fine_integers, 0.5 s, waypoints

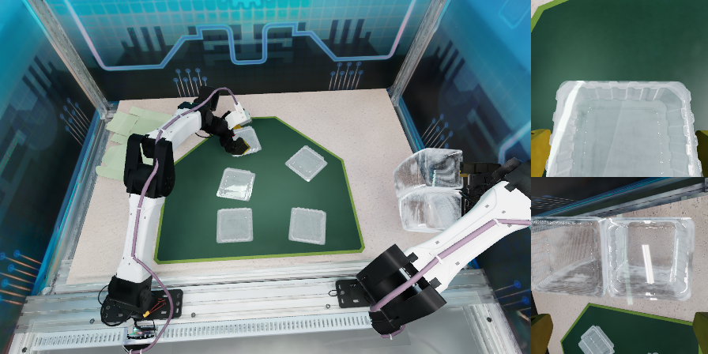R 144 -465 255, 47 -22 -86, -86 10 -49, 92. L 521 35 47, 17 -68 -71, -97 -25 1, 92. Camera -136 -6 824, 53 -3 -85, -6 -100 0
14436,-46494,25493,-18340,21550,-7097,9215,52134,3536,4735,20150,-15480,8176,9209

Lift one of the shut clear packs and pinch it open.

14438,-46494,25496,-18346,21545,-7100,9273,52093,3550,4667,20156,-15473,8151,6756
